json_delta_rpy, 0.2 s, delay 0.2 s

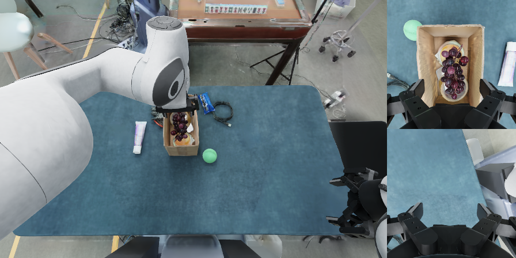R 300 -373 307, -2 3 -100, -93 37 2, 85. L 577 44 220, -9 -1 -100, -9 100 0, 85. Camera 293 -19 765, 39 1 -92, 3 -100 0

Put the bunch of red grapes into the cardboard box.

{"left": {"position": {"x": -2.3, "y": 0.7, "z": 7.5}}}
